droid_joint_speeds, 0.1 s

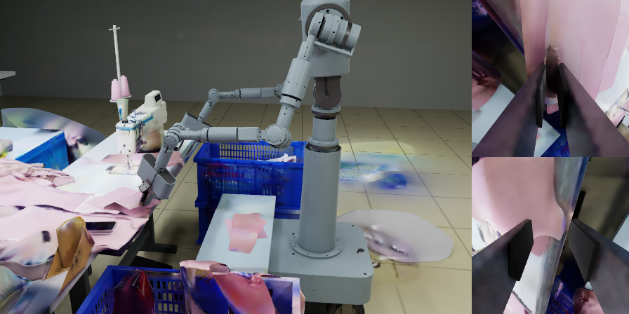R joints 130 -102 -94 -52 -9 57 92, 633 -120 366, 50 8 -86, -85 -13 -50, 41. L joints -113 -70 107 -73 -35 57 -64, 640 467 368, 43 -25 -87, 74 -45 49, 11. Base. Head 0 47. Camera 124 1910 1088, 11 -93 -34, -99 -12 0

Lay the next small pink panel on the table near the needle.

[0.00, 0.00, 0.00, 0.00, 0.00, 0.00, 0.00, 0.55, 0.02, -0.33, 0.12, -0.44, 0.83, 0.44, -1.07, 1.00, 0.000, 0.000, 0.00, 0.00, 0.00]
